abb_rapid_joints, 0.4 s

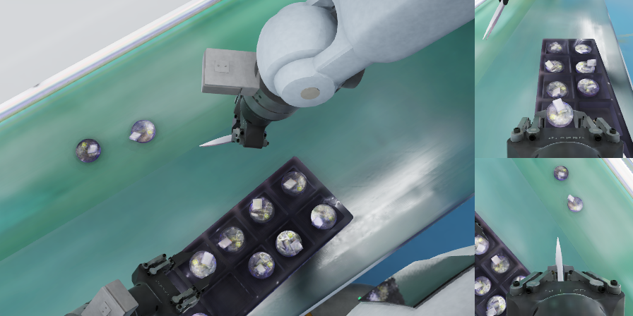R joints 70 77 -111 115 135 -28 15, 403 -5 156, 19 16 -97, 83 -56 7, 9. L joints 34 -11 36 -115 -35 3 34, 287 133 40, 10 -74 -67, -99 -14 0, 41. Camera 136 163 967, 28 -18 -94, -54 -84 0
T_ROB_R: MoveAbsJ [70.4,77.1,-110.7,114.6,134.7,-28.1,15.1], vmax, fine, tool0;
T_ROB_R: g_MoveTo 9.1;
T_ROB_L: MoveAbsJ [34.1,-10.5,35.9,-114.9,-35.0,3.4,33.9], vmax, fine, tool0;
T_ROB_L: g_MoveTo 41.3;

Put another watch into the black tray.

T_ROB_R: g_MoveTo 0.0;
T_ROB_L: MoveAbsJ [34.4,-11.3,36.3,-114.1,-34.5,3.1,33.6], vmax, fine, tool0;
T_ROB_L: g_MoveTo 53.5;
